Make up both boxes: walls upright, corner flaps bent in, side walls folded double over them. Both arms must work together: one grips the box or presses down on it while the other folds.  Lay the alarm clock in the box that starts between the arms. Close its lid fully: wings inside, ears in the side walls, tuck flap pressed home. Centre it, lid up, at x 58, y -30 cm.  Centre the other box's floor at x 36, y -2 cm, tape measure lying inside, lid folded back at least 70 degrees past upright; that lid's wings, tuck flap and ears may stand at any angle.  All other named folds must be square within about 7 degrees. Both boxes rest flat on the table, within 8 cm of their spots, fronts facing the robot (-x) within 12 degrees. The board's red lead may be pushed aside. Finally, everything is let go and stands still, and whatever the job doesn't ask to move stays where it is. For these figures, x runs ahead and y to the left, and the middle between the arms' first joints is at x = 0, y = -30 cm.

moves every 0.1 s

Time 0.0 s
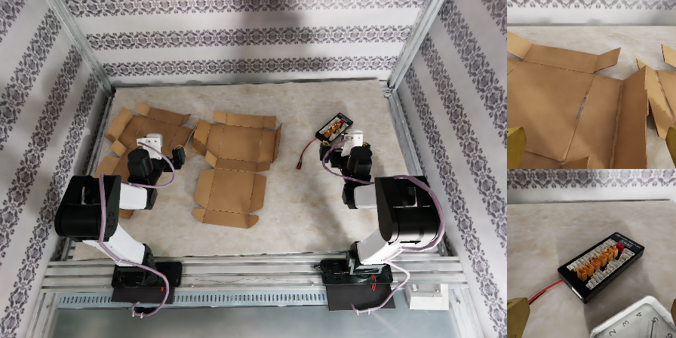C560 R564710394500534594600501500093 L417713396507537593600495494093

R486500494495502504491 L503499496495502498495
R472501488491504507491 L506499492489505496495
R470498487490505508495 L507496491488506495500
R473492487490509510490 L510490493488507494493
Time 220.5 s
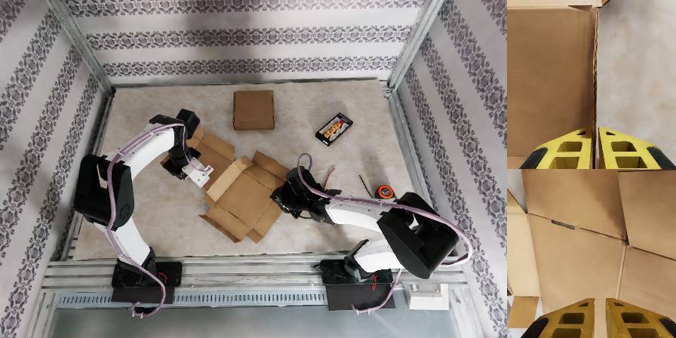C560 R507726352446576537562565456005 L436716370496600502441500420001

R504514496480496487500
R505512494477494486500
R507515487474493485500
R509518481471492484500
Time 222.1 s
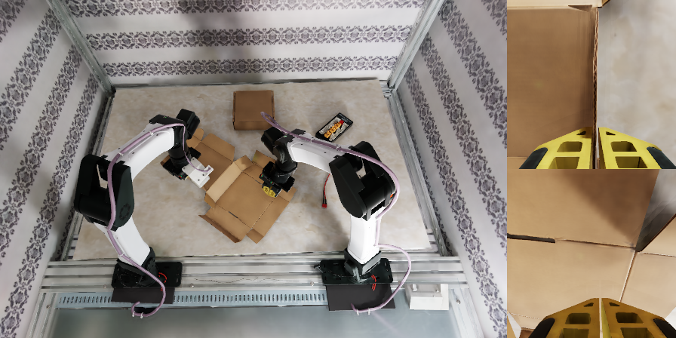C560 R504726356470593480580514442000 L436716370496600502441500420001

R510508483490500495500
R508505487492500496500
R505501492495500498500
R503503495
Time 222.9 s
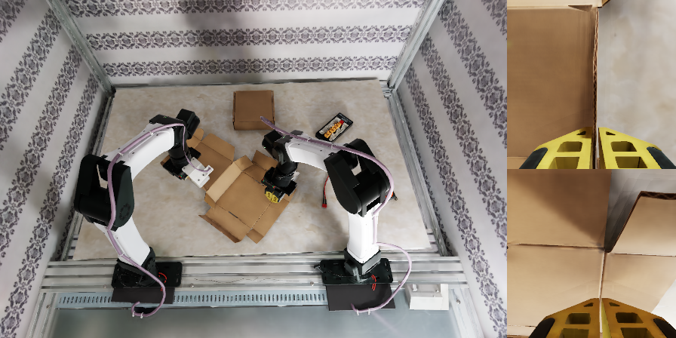C560 R506729352473592471581505441000 L436716370496600502441500420001

R500510501
R500509501
R500508501
R500508500
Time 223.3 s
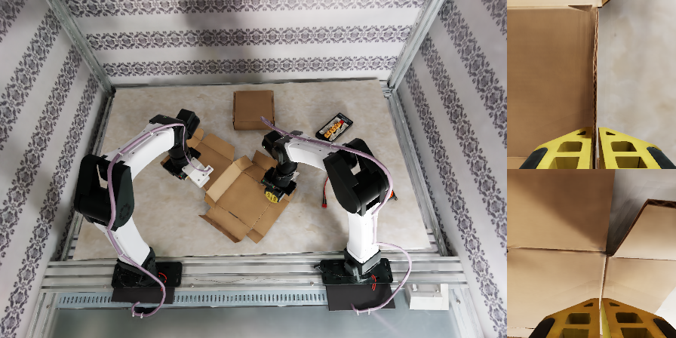C560 R506730352473592472581506441000 L436716370496600502441500420001

R500508500
R500506500
R500504501
R500502501
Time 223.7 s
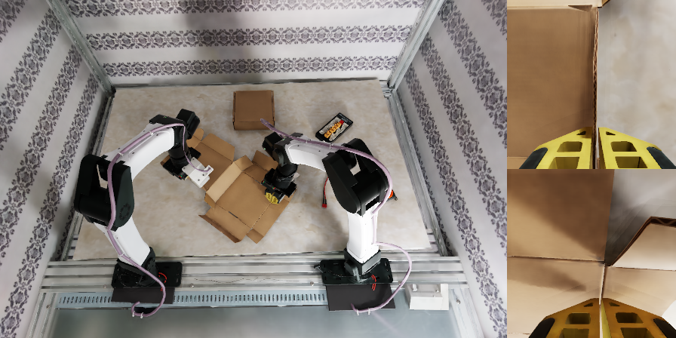C560 R506731352473592472581506441000 L436716370496600502441500420001

hold
hold
hold
hold
R501500500500500499530
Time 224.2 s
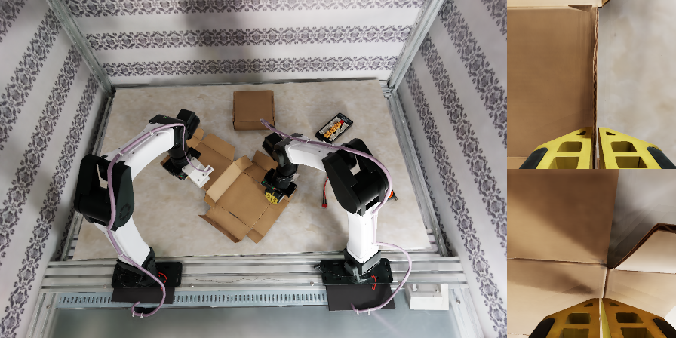C560 R506732352472592473581507441005 L436716370496600502441500420001

R501500500500500499530
R501500500500500499519
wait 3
R501491500
R501482500
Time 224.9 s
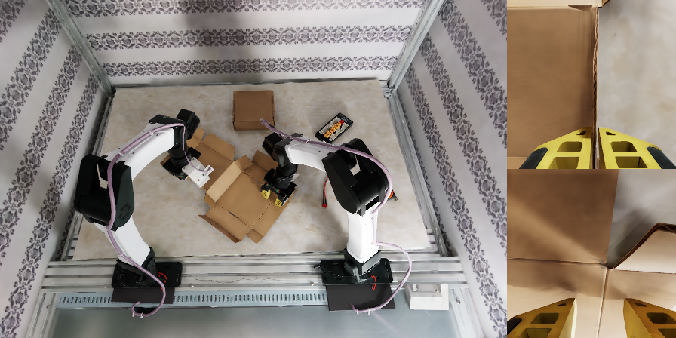C560 R506732352473592472581506441029 L436716370496600502441500420001

R501474500 L501501499
R499466502 L502503498
R504467499509502503500 L502503499
R510471494516503507500 L502502499
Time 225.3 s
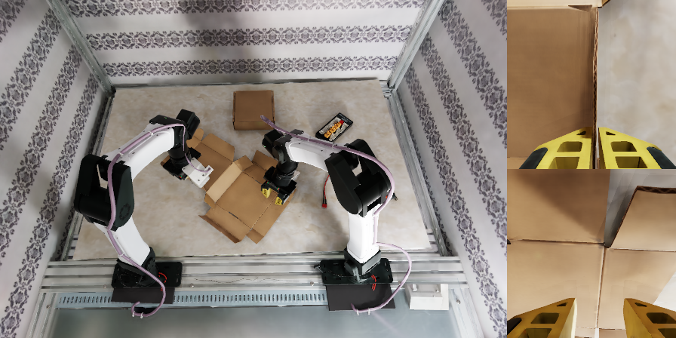C560 R507727351472592473581507441029 L436717370496600502441500420001

R515475490521504509500 L502501499
R513480496525506510500 L502501499
R509484504527506511500 L502501499
R507485507529507511500 L502501499
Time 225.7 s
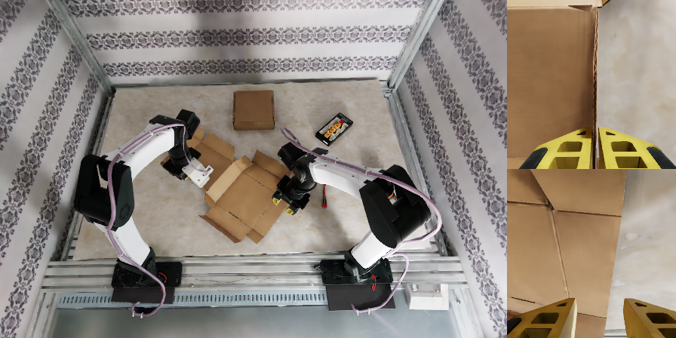C560 R513724343464593489577523441029 L436717370496600502441500420001

R506484509530507512505 L501502499
R506482510530507512505
R501483514524506510500
R499482514523505509500
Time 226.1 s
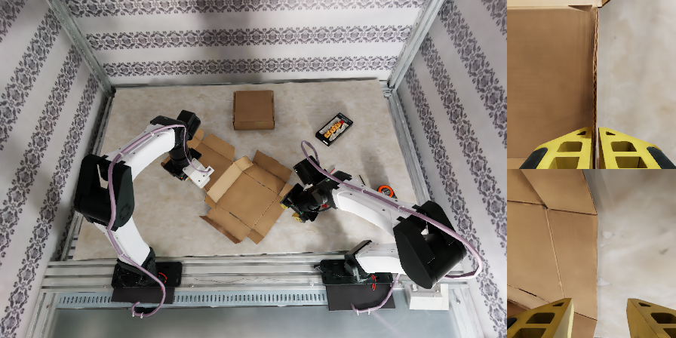C560 R518722340457590509572540443033 L437717370496600502441500420001

R499483514522505509500
R501484509521505509500
R499483511518504508500
R497486512517503507500
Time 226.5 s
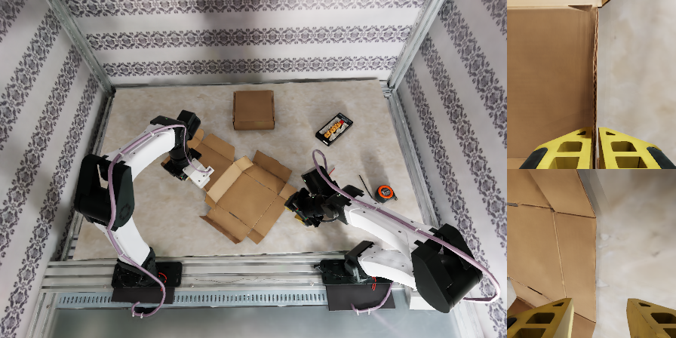C560 R520722339453586521568550447033 L437717370496600502441500420001

R497489512516503507500
R498491510516503507500
R498489511517504507500
R496486513515503507500
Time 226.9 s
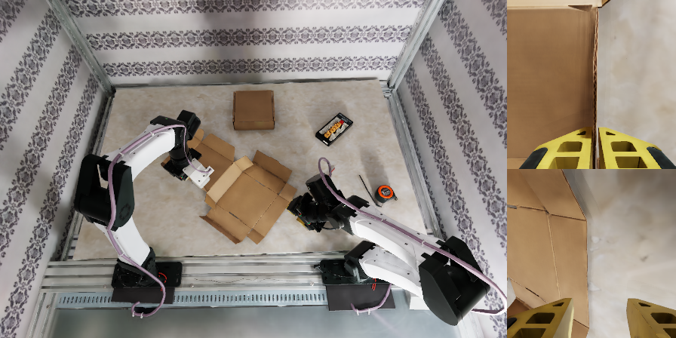C560 R522724337451583527566555449033 L437717370496600502441500420001

R494485515513503506500
R493484516511502505500
R493485515510502505500
R494485513510502504500
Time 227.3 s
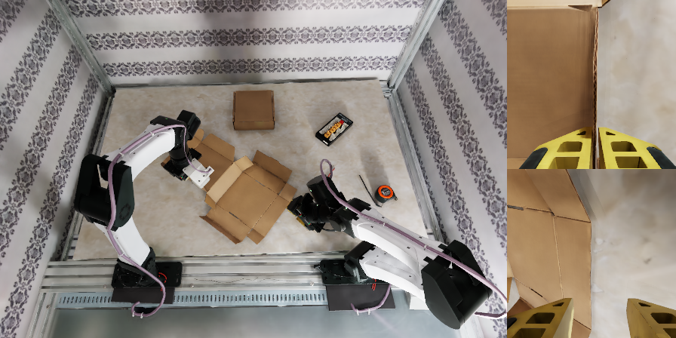C560 R522723338450582530565558451033 L437717370496600502441500420001

R494486513509502504500
R495487511508502504500
R496491508506501503500
R497495504503501502500
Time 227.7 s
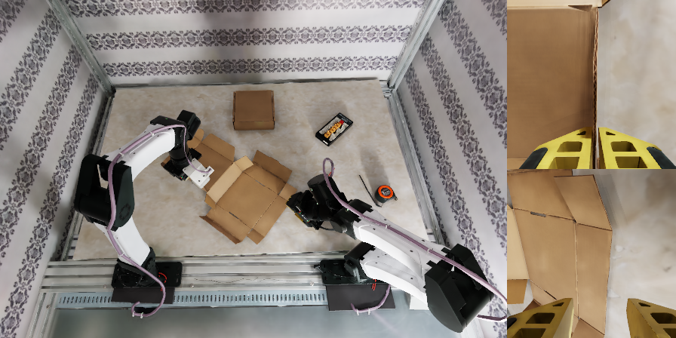C560 R521720341449578536562563454033 L437717370496600502441500420001

R499498501
hold
hold
hold
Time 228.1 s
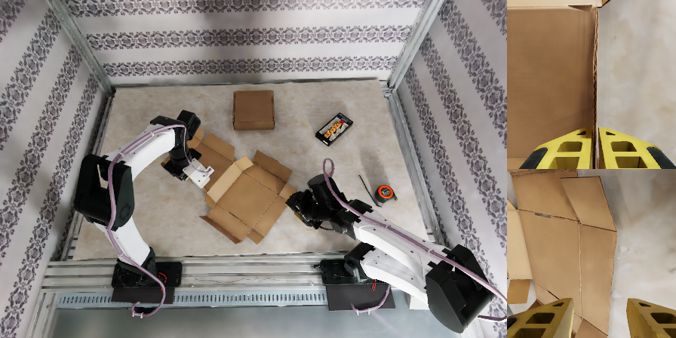C560 R520720341448577537562564454033 L437717370496600502441500420001

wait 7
L502501499
L503503498
L503502498
L501501499
hold
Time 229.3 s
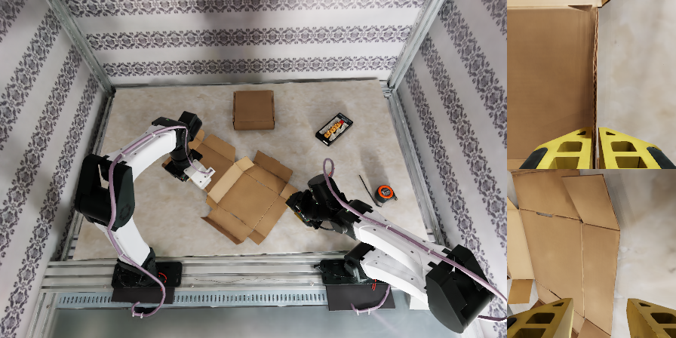C560 R520720341448577537562564454033 L437718369496600502441500419001

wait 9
L499502501
L497503502
L497503502
L498503501
L499503501
L498503501
L498503501
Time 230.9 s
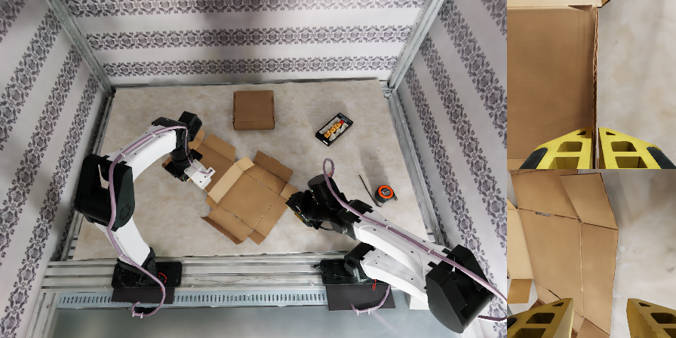C560 R520720341448577537562564454033 L437718370496600503441500419001

L499503501
L499502501
L498502501
L498502500
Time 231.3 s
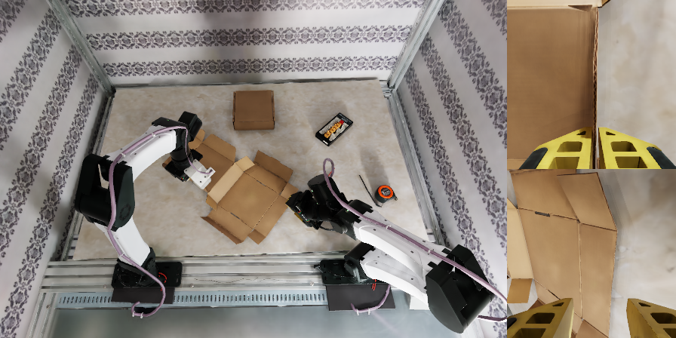C560 R520720341448577537562564454033 L437718370496600503441500420001

L499502500
hold
hold
hold
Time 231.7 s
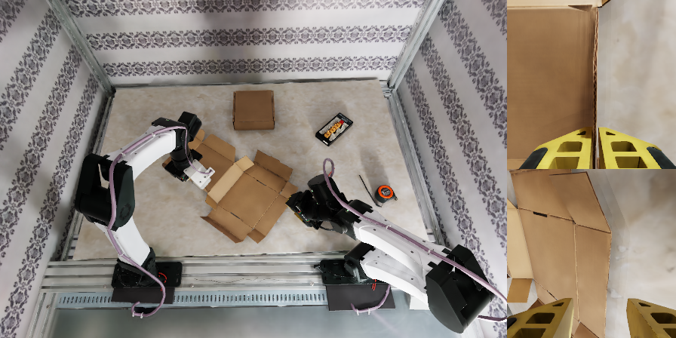C560 R520720341448577537562564454033 L437719370496600503440500420001

hold
hold
hold
hold
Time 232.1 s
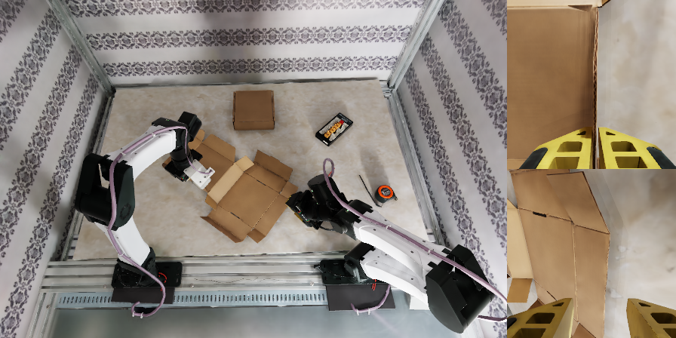C560 R520720341448577537562564454033 L437719370496600503440500420001

hold
hold
hold
R495508505
R492514508
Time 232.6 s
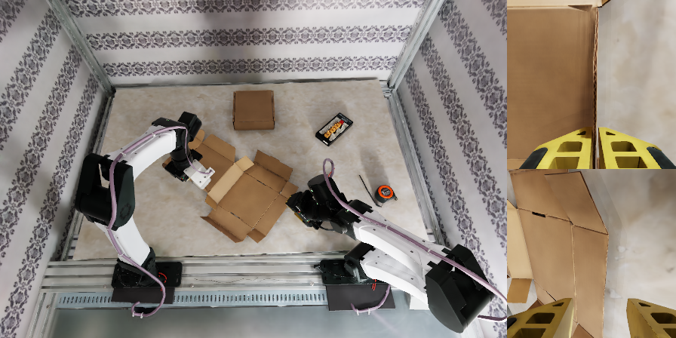C560 R520721341449578537562563454034 L437719370496600503440500420001

R491514509
R488511510
R487506512504499502500
R487505513505500503500
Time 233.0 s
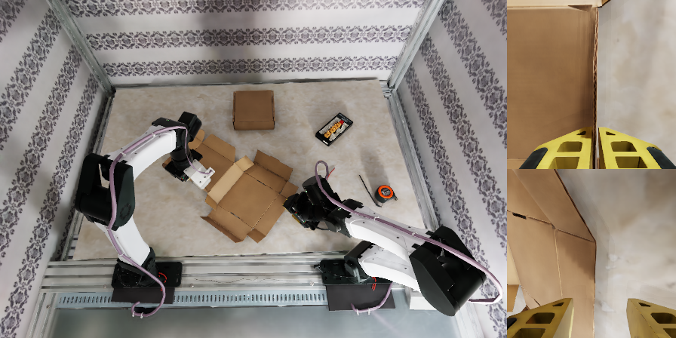C560 R519727342450579534564561453034 L437719370496600503440500420001

R489506512504500502500
R491505511504501502500
R492503510504501502500
R494503508504501502500
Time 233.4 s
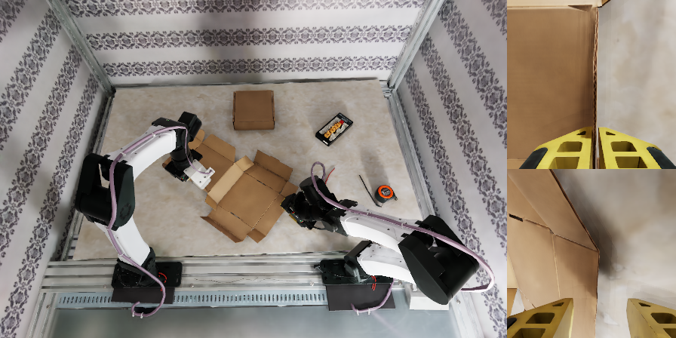C560 R517729343449578534563562453034 L437719370496600503440500420001

R496505507503501501500
R497506507
R497504507
R497501506
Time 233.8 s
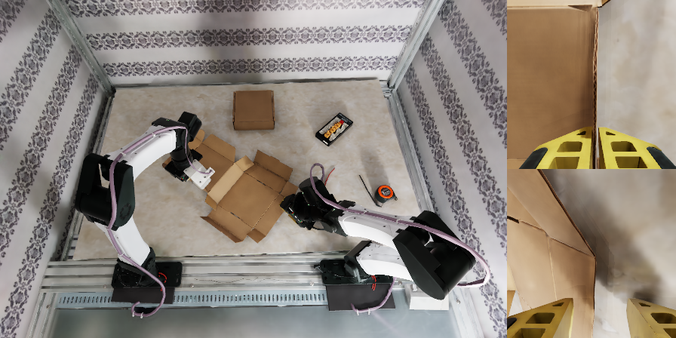C560 R517730343448578535563562454034 L437719370496600503440500420001

R498501505
R498501505
R498501504
R499501503
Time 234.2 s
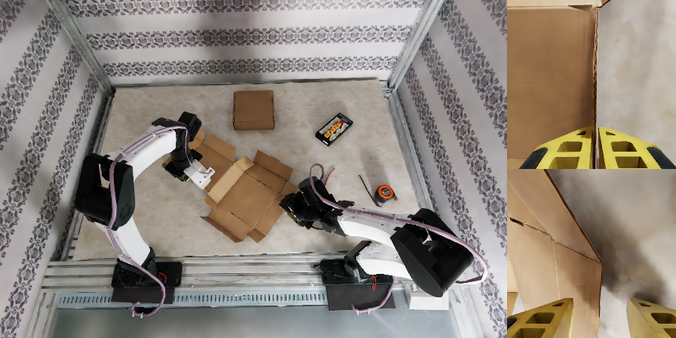C560 R516730344448577536562564455034 L437719370496600503440500420001

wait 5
R500499499
R500498500
R499497501
R499496501
R499496501
R499496501
R494496504
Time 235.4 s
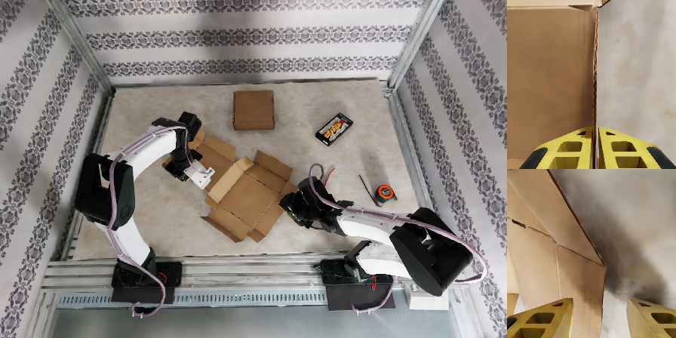C560 R516730345448577537562564455034 L437719370496600503440500420001

R490496508
R486496511
R485496512
R489496509
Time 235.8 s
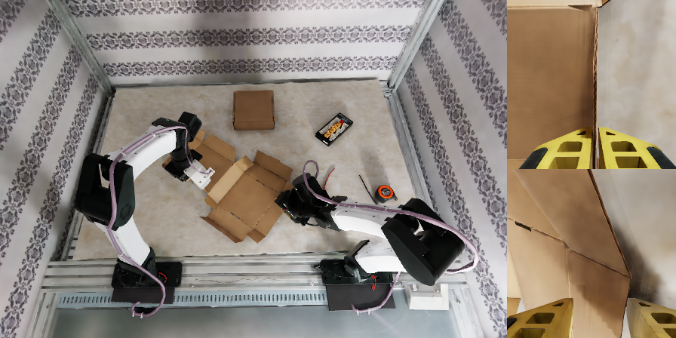C560 R513730347449578536563562454034 L437719370496600503440500420001

R492496506
R494492505
R493488506
R491484507501500501492
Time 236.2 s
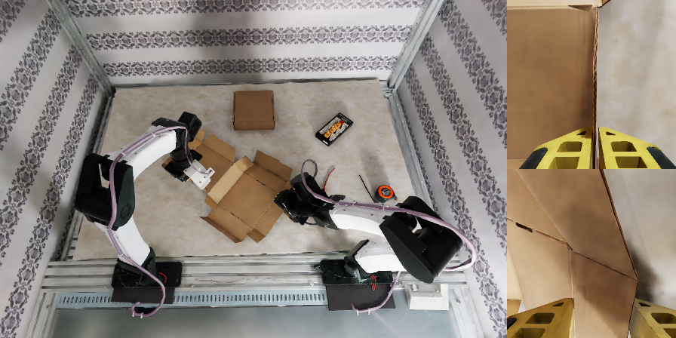C560 R512730347450579536563561453032 L437719370496600502441500420001

R490480508501500502492
R490482508502499503488
R490484508503499504492
R490485508504499504489
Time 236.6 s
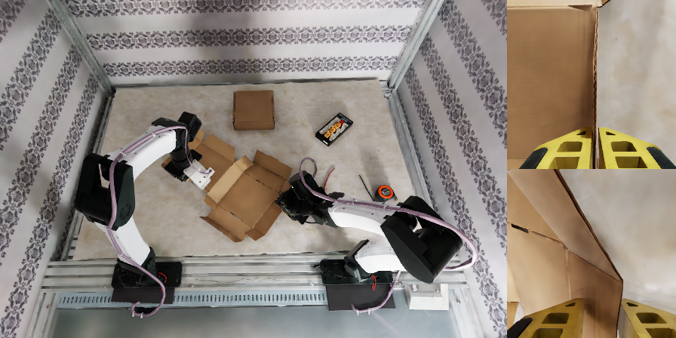C560 R512730347452581535565559452018 L437719370496600503441499419001

R489485508504499505492
R490486508504499505491
R491488508504499504495
R491492507497497501500
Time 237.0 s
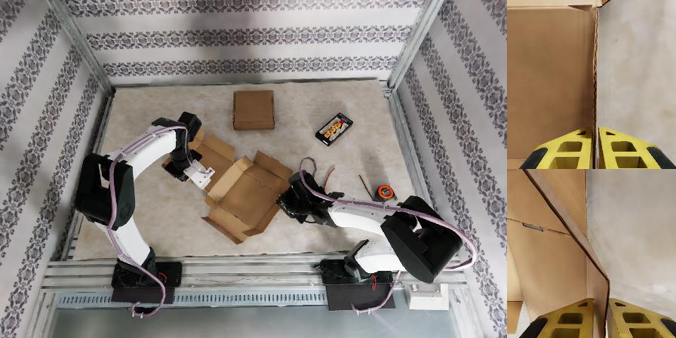C560 R512729348451580535564560452006 L437719370496600502441500419001

R492497506491495497500
R491498506485493495500
R493499502482491494500
R495499497479491493500
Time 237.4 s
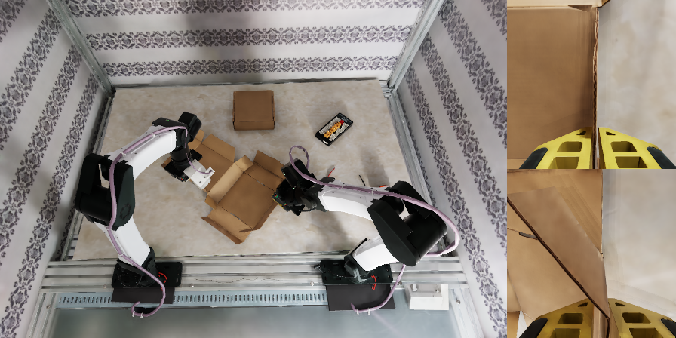C560 R509729352457587524569549447006 L437719370496600502441500419001

R497498493477490493500
R497497492476491494500
R497496492475492494500
R497495491475493495500
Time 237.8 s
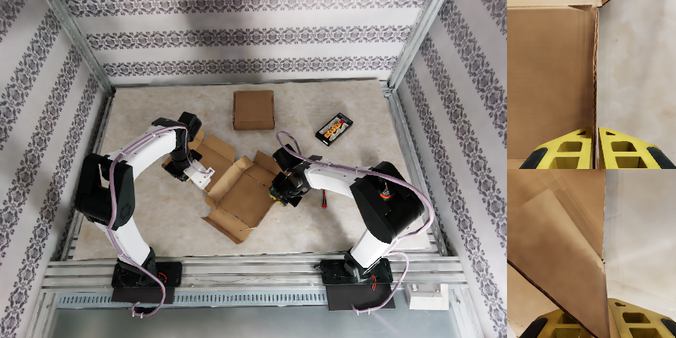C560 R509730353466594503577530443006 L437719370496600502441500419001

R497494491475494495500
R497493491475495496500
R497492491474496496500
R497492491480497499500
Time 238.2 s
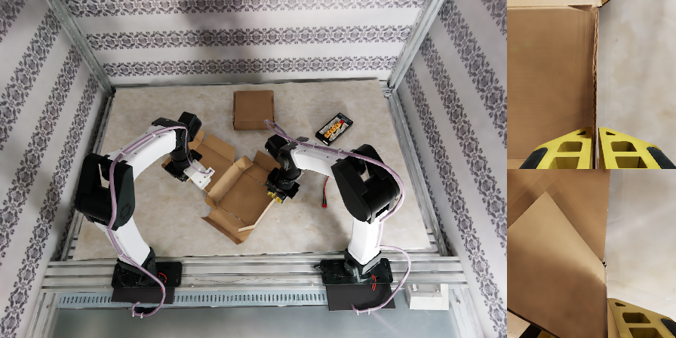C560 R508730353475595482580510441006 L437719370496600502441500419001

R498492491487498501500
R497491491492499504494
R497492492493499504494
R495492494494499505500
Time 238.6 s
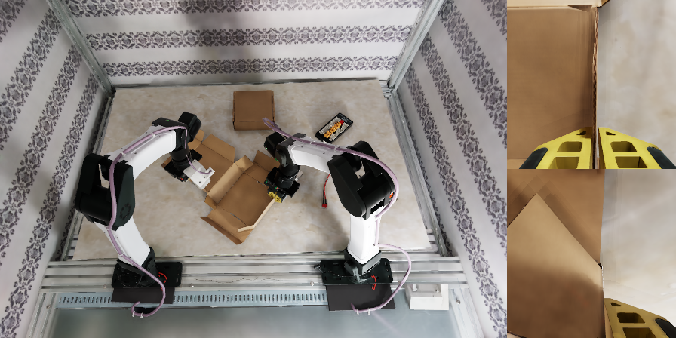C560 R509730353477595478580506441001 L437719370496600502441499419001

R496492494494499505500
R495493494495499505500
R495496494495499504499
R495497494496499504499
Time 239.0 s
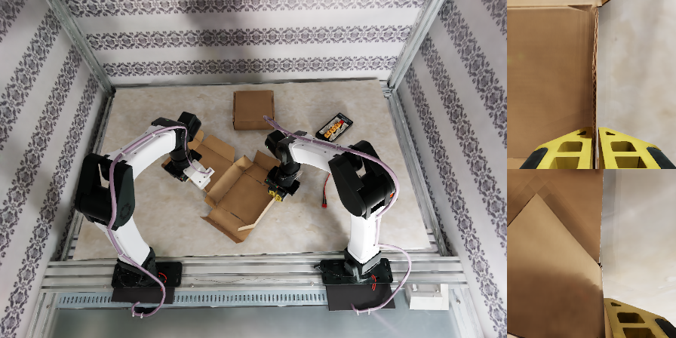C560 R509729353476594476580506441001 L437719370496600502441499419001

R495501494496499503499
R495505494497499503499
R496508495498500502499
R496509496498500502499
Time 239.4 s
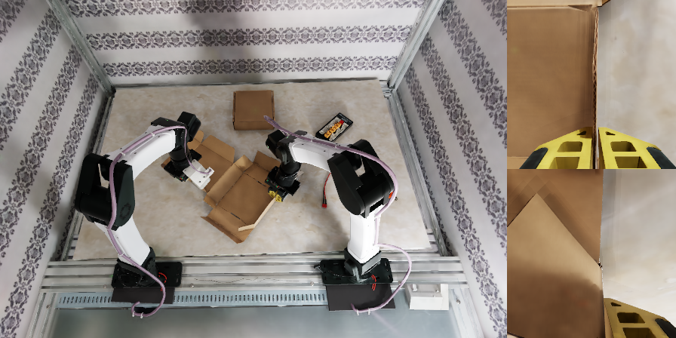C560 R509729353475593474580505441001 L436719370496600502441499419001

R496511496
R496510496
R496508496
R496507496
R496507496
R496507497
R496508496
R496507497
R497507496
R497507496
R497507496
R497507496
R497507496
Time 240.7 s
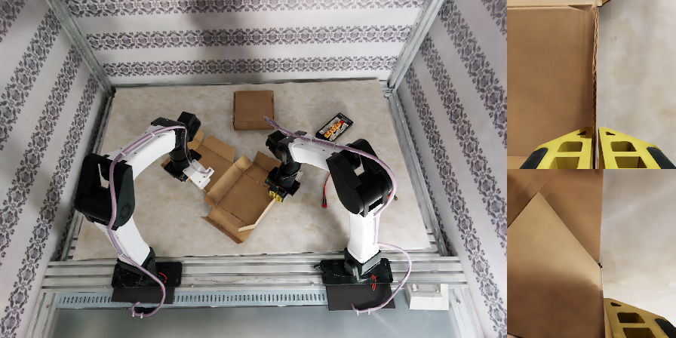C560 R509730353475593474580505441001 L436719370496600502441499419001

R497507496
R497507496
R497507496500500501499 L505497497
R497508496 L509494494
R497508496502500500499 L513490491
R497508496 L517486489
R497508496 L520485486499500496500
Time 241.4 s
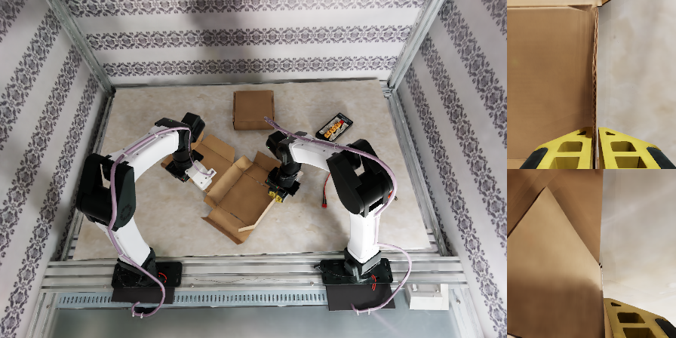C560 R509730353474593474580505441001 L437718369491599504441498419001

R497508496 L522485485498500494500
R498508496 L523486484498500493500
R498507497 L521489486497500493500
R498507497 L521492486497500493500
